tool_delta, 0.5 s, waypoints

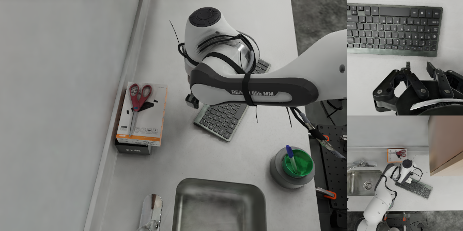R 75 746 438, 4 100 -2, -48 0 -87, 44. Camera 809, -1 89 45, 100 1 0

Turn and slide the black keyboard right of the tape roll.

R508549502503500437501
